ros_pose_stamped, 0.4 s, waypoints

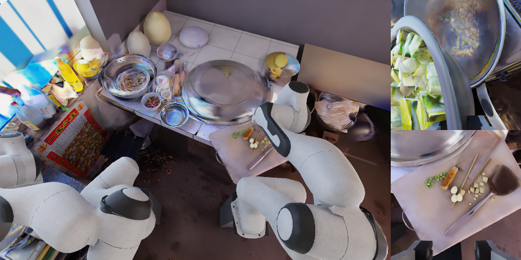R 312 -365 315, 0 1 -100, -4 -100 -1, 38. L -87 641 369, -63 26 -73, 35 -74 -57, 12. Camera -176 -14 1142, 48 0 -88, 4 -100 2
right_pose: {position: {x: 0.3115, y: -0.3654, z: 0.3146}, orientation: {x: -1.000, y: 0.019, z: 0.001, w: 0.003}}
right_gripper: {position: 0.0381}
left_pose: {position: {x: -0.0873, y: 0.6410, z: 0.3688}, orientation: {x: -0.890, y: -0.270, z: 0.284, w: 0.235}}
left_gripper: {position: 0.0123}

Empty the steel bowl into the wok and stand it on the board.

right_pose: {position: {x: 0.3116, y: -0.3656, z: 0.3146}, orientation: {x: -1.000, y: 0.019, z: 0.002, w: 0.003}}
right_gripper: {position: 0.0396}
left_pose: {position: {x: -0.1106, y: 0.6170, z: 0.3696}, orientation: {x: -0.874, y: -0.215, z: 0.412, w: 0.143}}
left_gripper: {position: 0.0000}
